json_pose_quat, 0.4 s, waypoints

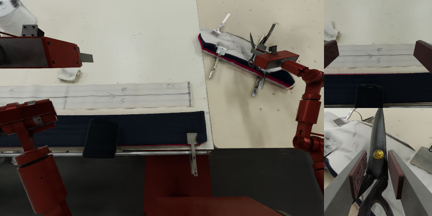R 767 -381 104, 83 22 -50, 23 -97 -4, 25. L 463 381 419, 58 0 -81, 1 -100 1, 94. Camera 234 136 716, 30 0 -95, 1 -100 0
{"right": {"position": [0.767, -0.381, 0.104], "rotation": [0.078, -0.862, -0.092, -0.492], "gripper": 0.025}, "left": {"position": [0.463, 0.381, 0.419], "rotation": [0.004, 0.952, 0.006, 0.305], "gripper": 0.094}}

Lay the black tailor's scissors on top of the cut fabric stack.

{"right": {"position": [0.799, -0.382, 0.071], "rotation": [0.058, -0.869, -0.090, -0.484], "gripper": 0.000}, "left": {"position": [0.463, 0.380, 0.419], "rotation": [0.005, 0.953, 0.006, 0.304]}}
